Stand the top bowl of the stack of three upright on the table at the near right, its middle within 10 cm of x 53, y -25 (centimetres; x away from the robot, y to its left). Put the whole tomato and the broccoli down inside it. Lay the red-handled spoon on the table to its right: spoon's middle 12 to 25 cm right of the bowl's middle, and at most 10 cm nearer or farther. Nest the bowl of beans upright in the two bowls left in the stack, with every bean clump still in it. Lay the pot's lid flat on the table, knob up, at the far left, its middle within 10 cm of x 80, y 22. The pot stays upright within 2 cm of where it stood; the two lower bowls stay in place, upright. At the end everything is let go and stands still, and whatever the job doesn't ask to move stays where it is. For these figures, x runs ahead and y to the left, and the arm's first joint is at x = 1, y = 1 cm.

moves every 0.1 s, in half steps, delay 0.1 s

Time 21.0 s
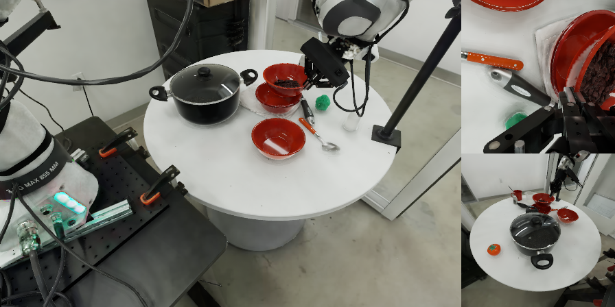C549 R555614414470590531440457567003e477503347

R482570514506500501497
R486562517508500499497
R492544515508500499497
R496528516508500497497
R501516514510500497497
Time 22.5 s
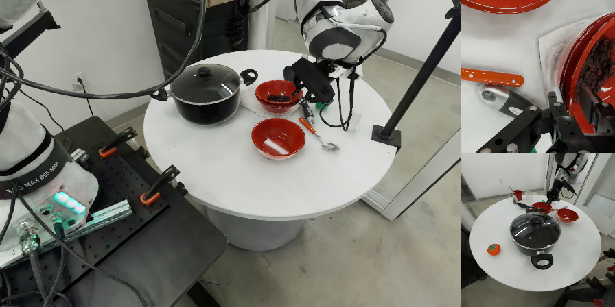C549 R551627417469589533440455566027e478509348

R510470485
R512452481
R508438481
R476434501496496500500
R444434520494492499500
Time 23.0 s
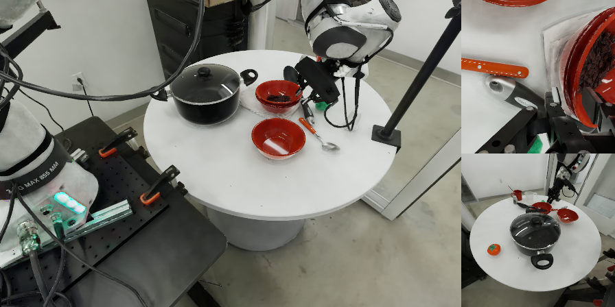C549 R554624416471589535440455566030e478507347

R395440545488486497540
R361444562483484492540
R339450573479482488540
R327452574477482486540
R326456566476484483536
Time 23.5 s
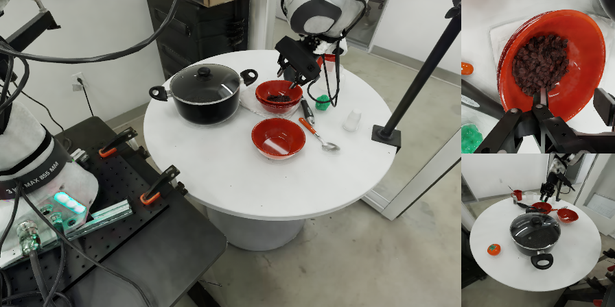C549 R538616430471591531432458560057e470496353

R331458558476484481526
R335462553476486481516
R340464551476486479507
R342470552478486480500
R345476554478486478500
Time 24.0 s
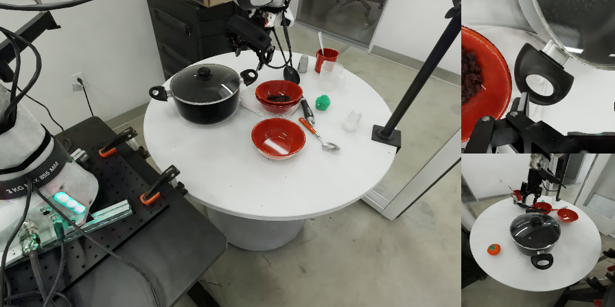C549 R506611450477595519422470555088e455484363

R350484552480486478500
R354490553480486476500
R356500553482486476500
R360508553483486474500
R364518554485486474500
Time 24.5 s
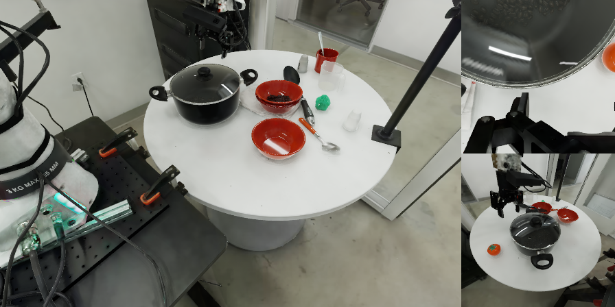C549 R475611466485598509413482547088e440481372

R369528554487488474500
R392538549488490477500
R415546547490492479500
R454548535492496481500
R483546526496498485500
